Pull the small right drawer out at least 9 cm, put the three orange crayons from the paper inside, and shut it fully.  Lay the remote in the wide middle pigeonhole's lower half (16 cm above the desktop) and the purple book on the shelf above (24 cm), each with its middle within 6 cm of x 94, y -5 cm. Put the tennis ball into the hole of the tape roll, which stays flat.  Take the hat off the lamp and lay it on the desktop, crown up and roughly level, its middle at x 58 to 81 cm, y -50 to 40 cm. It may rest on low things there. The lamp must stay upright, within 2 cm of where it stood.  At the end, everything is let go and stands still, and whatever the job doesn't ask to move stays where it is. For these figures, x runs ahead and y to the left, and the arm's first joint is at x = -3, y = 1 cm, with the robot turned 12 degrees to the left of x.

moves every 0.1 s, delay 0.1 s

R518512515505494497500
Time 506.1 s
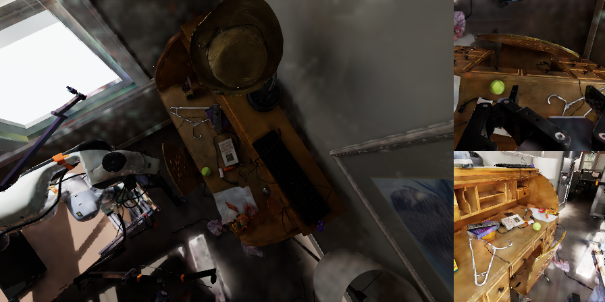C580 R410736275500600505443496582084e305653217

R536525530509487495500
R552536544513481493500
R560544549514479493500
R565546551515478493500
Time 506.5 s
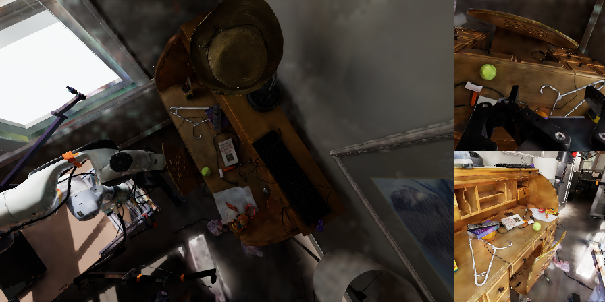C580 R421745287505598519429490570084e316651223

R568543551515478492500
R571541551514478491500
R573540550514478490500
R574540551513478489500
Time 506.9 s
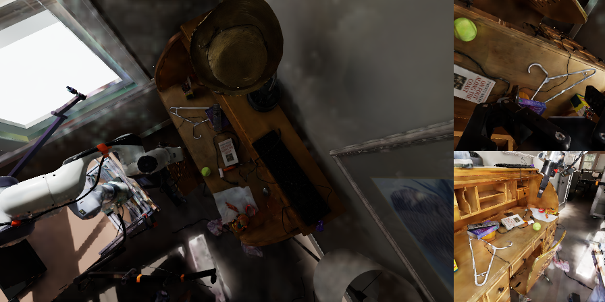C580 R435756300505594535417485553084e331651235

R576541551513478488500
R577542552513478488500
R578542552513478487500
R576543552514477488500
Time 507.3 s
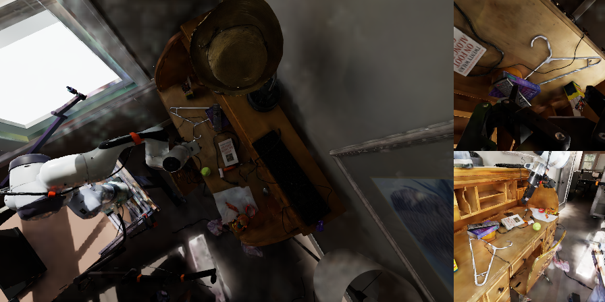C580 R453768315506587549406488532084e349658252

R574542554515476490500
R574541555516476490500
R574541555516476490500
R565534548514480491500
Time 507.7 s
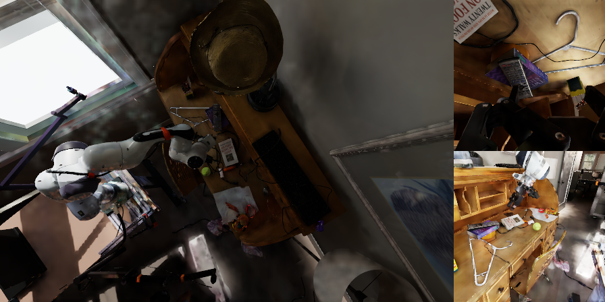C580 R471781329501579561401494509084e368674264

R555527541513484493500
R538514528509489495500
R525503519507493496500
R516495512505496497500
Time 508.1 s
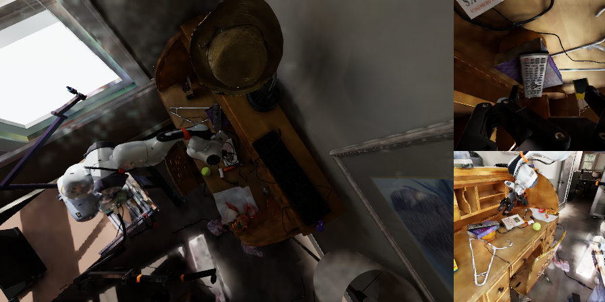C580 R482790338496575566400498496084e380688267

R510491509505497498500
R507491506504498499500
R506492504504498499500
R505495502503499499500
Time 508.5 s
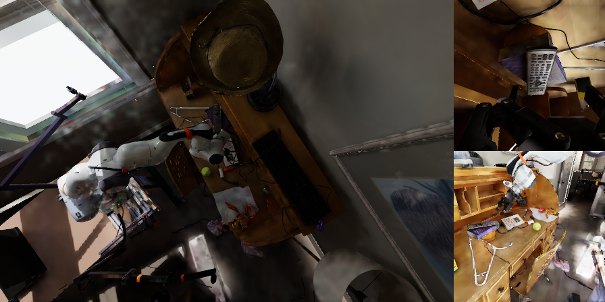C580 R483788339496573568400499495084e382691267

R503498501
hold
R499501502
hold
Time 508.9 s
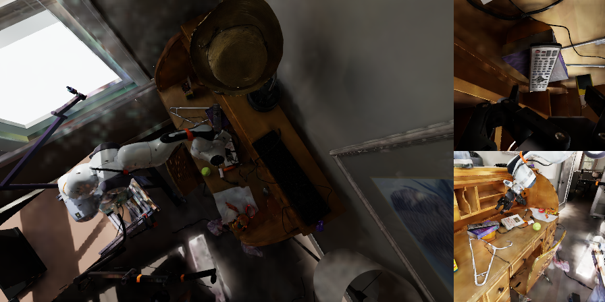C580 R484788340496572569400500494084e383691267

hold
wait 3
R501513507
R501525515
R502530518
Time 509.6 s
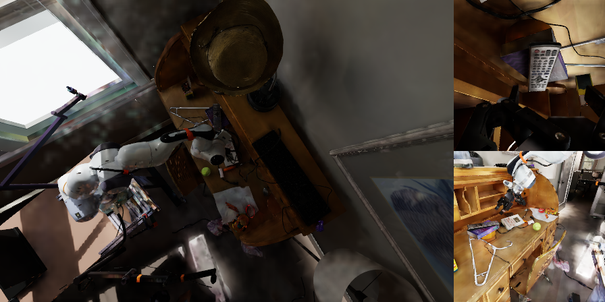C580 R483790342494571570400499493084e384694268

R504533520
R506531519
R508526518499502498500
R508521515499502497500
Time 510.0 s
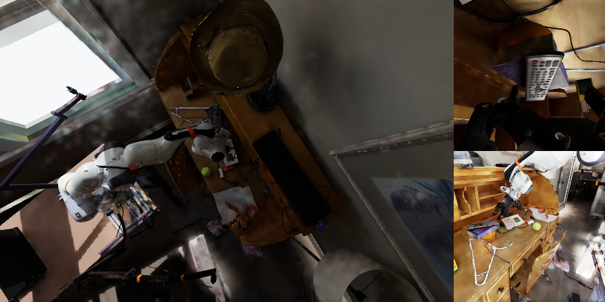C580 R482798346493571570400498493084e385698270

R508515511499502497500
R508512510499502498500
R507510509
R507509509
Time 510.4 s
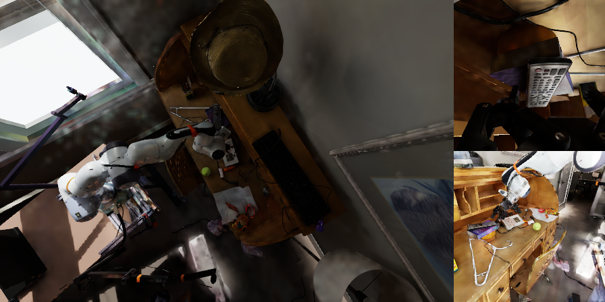C580 R483802349493571570400498493084e386702271

R506510509499502498500
R506510509499502498500
R506510509499503498500
R506508507498503498500
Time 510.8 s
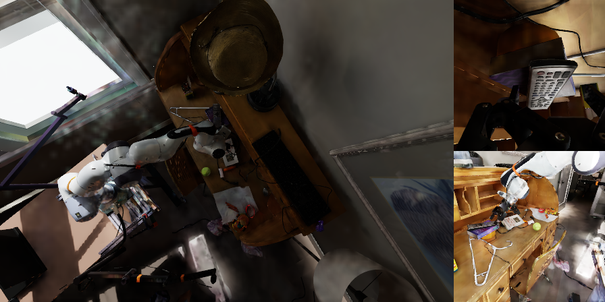C580 R483804351493571570400498492084e387704272

R505506505498503498500
R505504503498502499500
R505503502499502499500
R505503501499502499500
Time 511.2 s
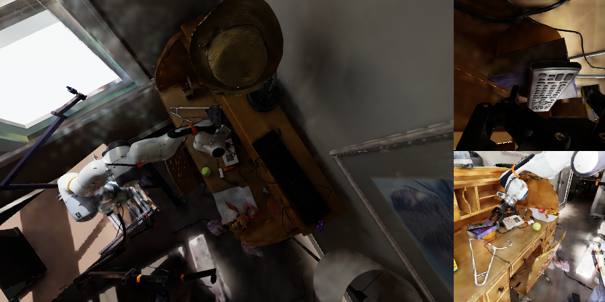C580 R483805352494571570400499492084e387705272

R505503501499503499460
R504502501499502499460
R502501501499502500460
R501501502499501500460
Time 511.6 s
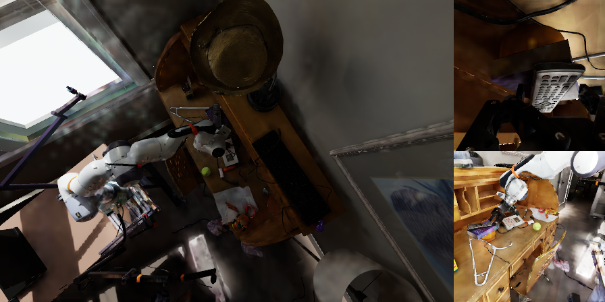C580 R484805352496572570400500494058e387706272

R500500501499501500460
R500500500499501500460
R500500500499500500460
R500500499500500501460
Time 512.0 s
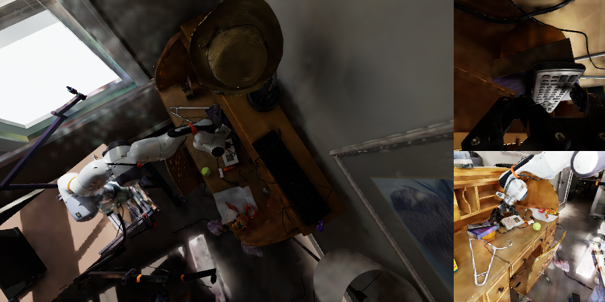C580 R484805353496572569400500495052e387706273

R499500499500500500460
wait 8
R491481486500504500490
R482461474500509500490
R474452456500518500490
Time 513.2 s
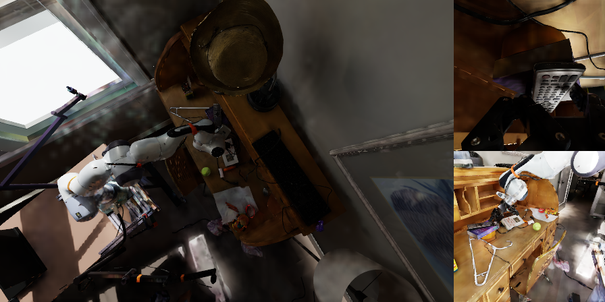C580 R485804350499573569400501498052e385701272

R466448445501525501490
R468454443502529501490
R471463445501530501490
R480471452501530500490
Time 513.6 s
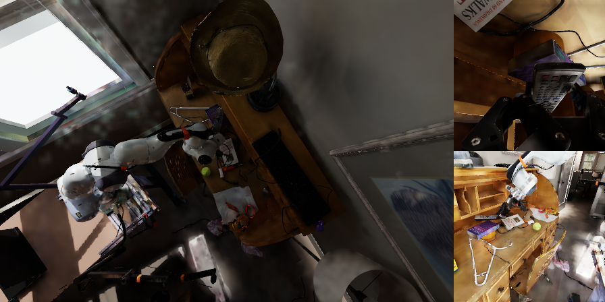C580 R483792336519572567404501527052e377685268

R490476459501530500490
R498478465501530500490
R505478468502531500490
R509478469502532501490
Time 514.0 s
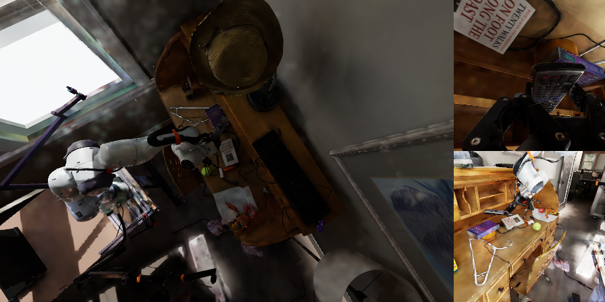C580 R484788323540572557417502556052e370676266

R512477470503532501490
R510479476503527500490
R509482482503521500490
R506485491503513500490
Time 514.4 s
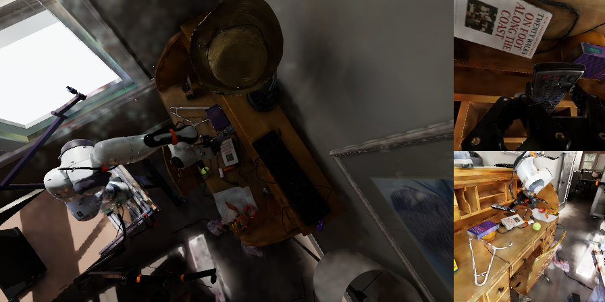C580 R487784315555572543437502578052e368674266

R504488497502507500490
R504489500502504499490
R503489502502502499490
R503489503
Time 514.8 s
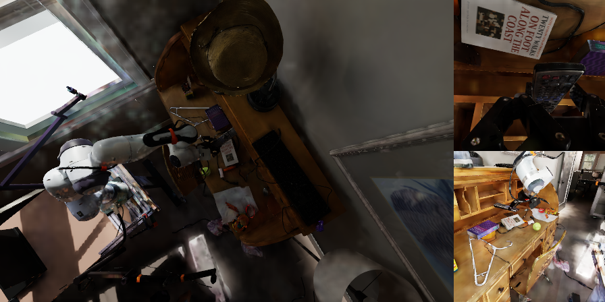C580 R488784313557572540441501581052e367674267

R503489503
R503490503
R502493502
R501497501
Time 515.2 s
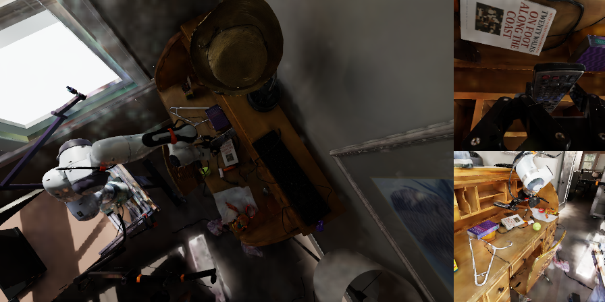C580 R488781314558571541442500581052e367673266

hold
hold
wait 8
R522502512
R543503524
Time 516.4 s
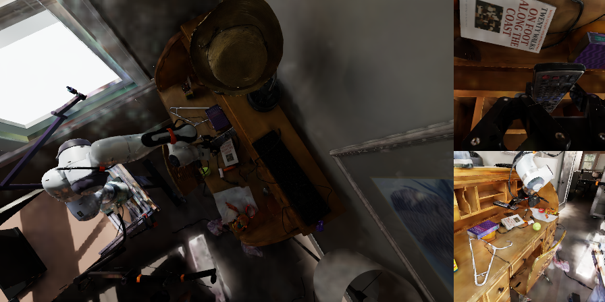C580 R489781314558571541442500582052e368675267

R563503536
R574507543
R573511542
R569514539
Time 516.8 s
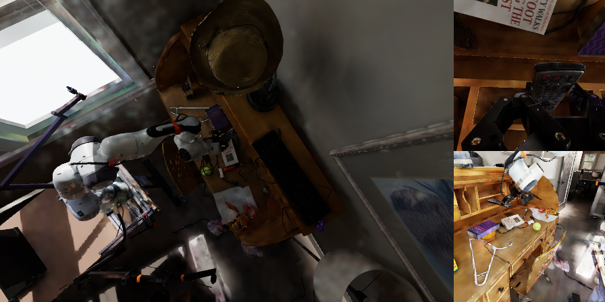C580 R505779324558571540443500582052e373684272

R555516530
R542516523
R527515514
R517512509
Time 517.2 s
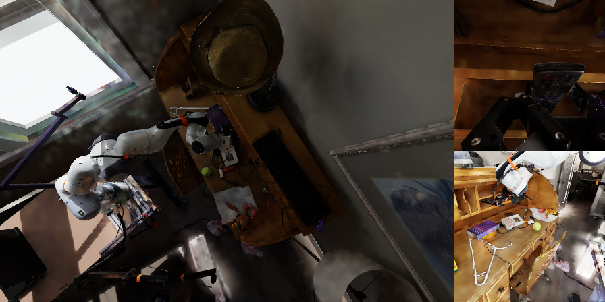C580 R518783331559570540443501582052e379697278

R511508505
R507504502
R505503500
R504503499
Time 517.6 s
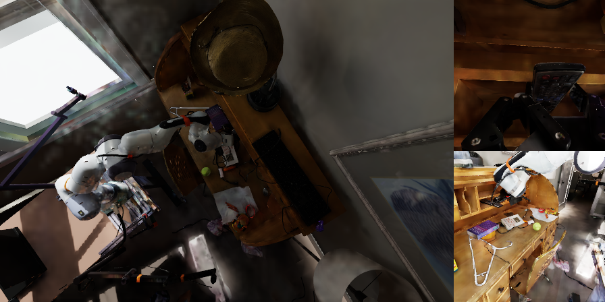C580 R519784333559570540443501582052e381701279

R503504499500499502517
R503504499500499502517
R503503499500500502517
R501502499500500501510
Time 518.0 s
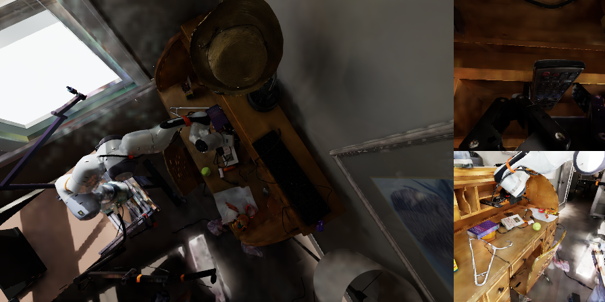C580 R520784333558571541442500582066e381702278

R500502500
R499503500
R499502500
hold
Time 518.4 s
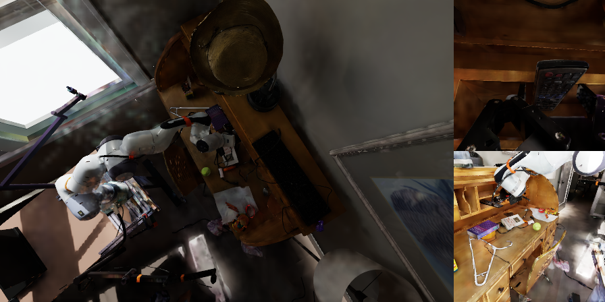C580 R521785332558571540443500582068e381702278

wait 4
R485484493
R472469486
R457456480
R444448477
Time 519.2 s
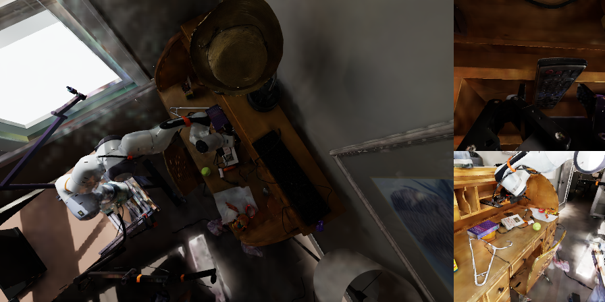C580 R519780330558571540443500582068e379696277

R433447477
R426449476
R431460478499499501494
R438470480499499501494
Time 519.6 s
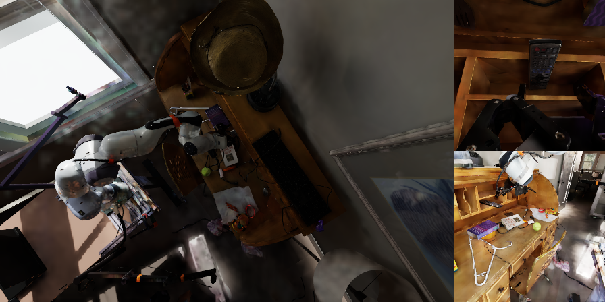C580 R506764326558570541443499582066e370680272

R454484483
R468494485
R478501488
R485503491
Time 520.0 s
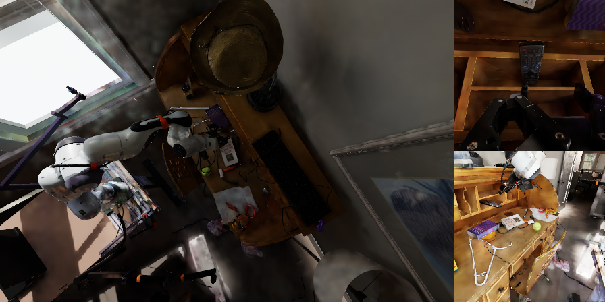C580 R498760323557571542442498582061e363671268

R488503494
R492501497
R497499499
hold
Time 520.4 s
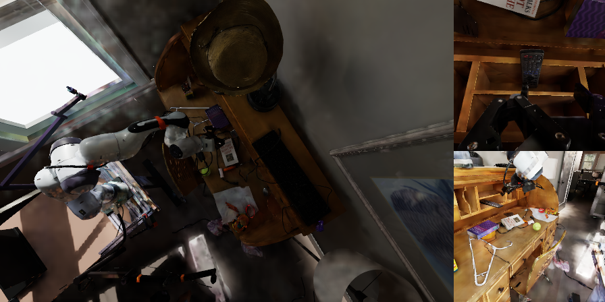C580 R494761322557571540442500582061e361670267

R502499500
R502500501
R502501501
R502501501
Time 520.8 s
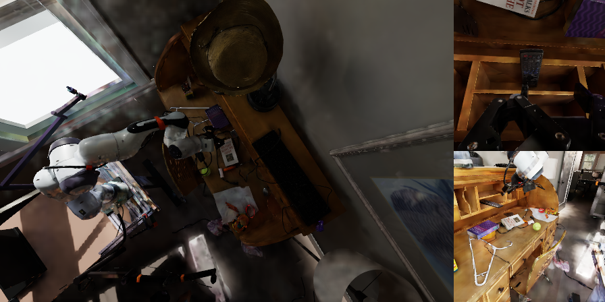C580 R494760322557571541442500582061e361669267

R502501501
R503501501
R503501500
R503501500
R502501501e502502501
R501502505500499500500e502502501
R499504510499497501500e502503502
R496506515498496502500e503504503
R494509521497494503500e503505504
R491513526496492504500e504506505
